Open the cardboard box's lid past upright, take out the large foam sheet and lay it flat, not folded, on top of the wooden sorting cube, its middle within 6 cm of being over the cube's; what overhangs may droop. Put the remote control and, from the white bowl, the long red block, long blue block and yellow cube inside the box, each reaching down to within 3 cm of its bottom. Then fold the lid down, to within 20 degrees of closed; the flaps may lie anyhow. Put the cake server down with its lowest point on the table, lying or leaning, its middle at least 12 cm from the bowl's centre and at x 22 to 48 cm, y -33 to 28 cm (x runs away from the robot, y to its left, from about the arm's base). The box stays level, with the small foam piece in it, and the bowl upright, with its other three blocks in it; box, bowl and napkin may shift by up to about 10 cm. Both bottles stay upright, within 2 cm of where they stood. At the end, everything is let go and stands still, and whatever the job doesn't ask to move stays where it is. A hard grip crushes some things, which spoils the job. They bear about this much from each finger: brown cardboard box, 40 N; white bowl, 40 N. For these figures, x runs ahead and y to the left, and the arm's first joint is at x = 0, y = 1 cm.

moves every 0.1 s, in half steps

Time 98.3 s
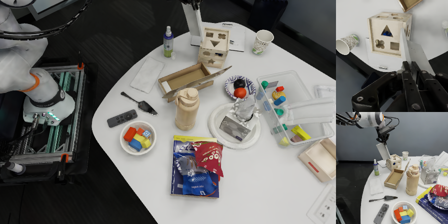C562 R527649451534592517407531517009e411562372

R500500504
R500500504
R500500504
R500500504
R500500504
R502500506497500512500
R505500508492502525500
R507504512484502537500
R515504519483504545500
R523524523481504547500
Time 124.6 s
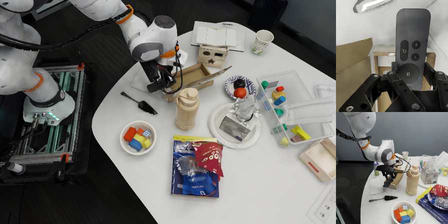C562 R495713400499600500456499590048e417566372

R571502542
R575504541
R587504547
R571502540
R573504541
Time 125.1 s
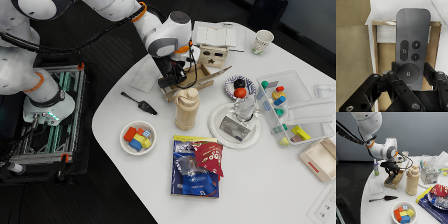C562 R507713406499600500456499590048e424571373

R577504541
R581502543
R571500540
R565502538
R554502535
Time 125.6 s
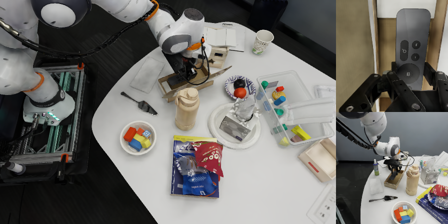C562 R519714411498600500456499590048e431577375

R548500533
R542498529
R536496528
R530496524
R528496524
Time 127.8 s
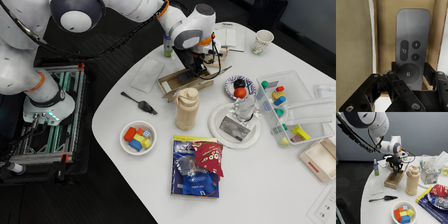C562 R530714416499600499456500590048e437585379

R498498502
hold
hold
R498526502502498498490
R496546502
R496554504
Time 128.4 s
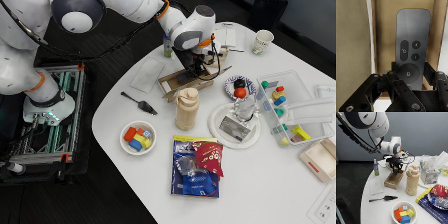C562 R529716417498600500456499590048e438586379

R500560504
R504558502500498494490
R508550499500498494490
R510542499500496494490
R512534499500496494490
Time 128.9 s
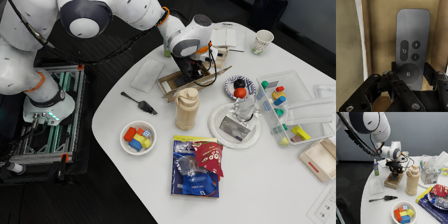C562 R527725417497600501457498590048e441590379

R514524499497496492490
R516522499497496492490
R516522499497496492490
R516524499498496494490
R516526499498496494490
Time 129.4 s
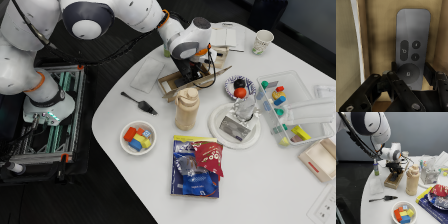C562 R527728417497600501457498590048e441591380

R518522497498496494490
R518516499497496492490
R518512499497496492490
R516508499497496492490
R516508499497496492514
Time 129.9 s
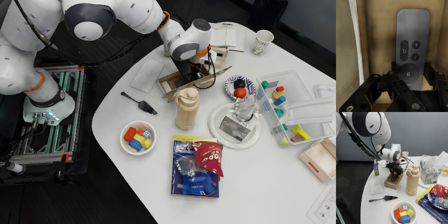C562 R527729417497600501456498590048e442592380

R516508497497496492509
R512508497498498494509
R506506500
R504504500
hold
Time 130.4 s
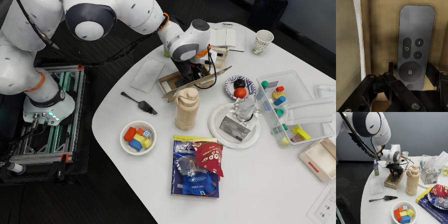C562 R529730417500600500455500589057e442593380

hold
hold
hold
hold
hold
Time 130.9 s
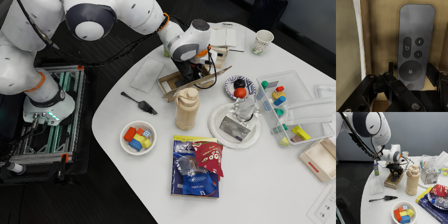C562 R530730417501600500455500589057e442592380

R498466500
R498430500
R481392491498504502500
R461362482498510504500
R426382469496518506500
R395414457494524506500
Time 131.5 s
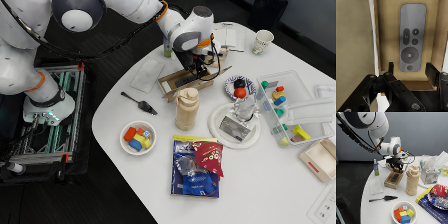C562 R530715416503600498460503592057e436584380

R374446448495528508500
R391472455495522508500
R393478453494522506492
R395478455494524504492
R389476451494528502494
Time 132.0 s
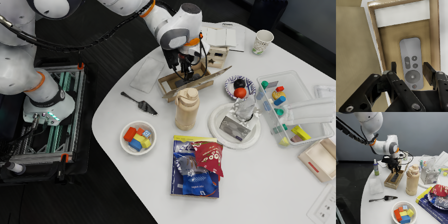C562 R516711408499600493474506596049e427574378

R407476462496522500500
R407472458496522500500
R403472452494524500500
R394472445494528500500
R411476456494522500500
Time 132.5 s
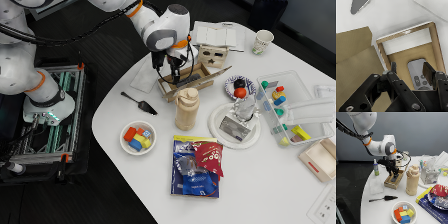C562 R503708400497599490490510599049e419567377

R413476449494524500500
R414474441494526500500
R409474432492530501500
R424478445494522500500
R428476438492522501500
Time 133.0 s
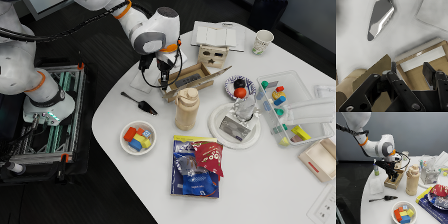C562 R492706391495599486506514599049e411562375

R429476430492526501500
R427476419490530501500
R430474408490532503494
R436472402490532503494
R439472398490534503500
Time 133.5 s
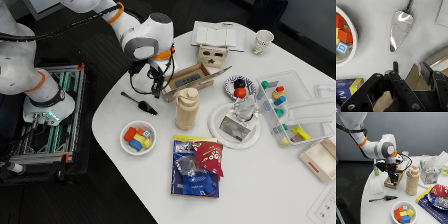C562 R486703376493598482525519595043e404559372

R449476425492524505500
R455478425492524505500
R461480422492524505500
R462480408492528505500
R465482426494522504500
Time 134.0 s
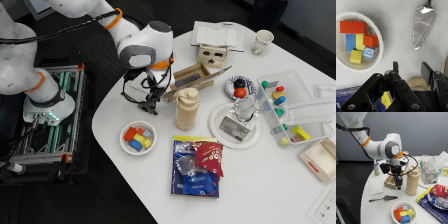C562 R483700362490597479540523589043e401558369

R467482424494522504500
R469480422492524506500
R472478410492526506500
R475480429494520506500
R479484425494522504500
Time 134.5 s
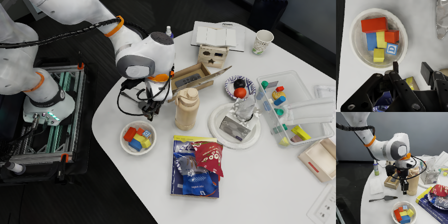C562 R482698347486596478553526581043e401557366

R477488423492524505500
R477490421492524506500
R480492431494520506500
R479510449496514506500
R480524465496508506500
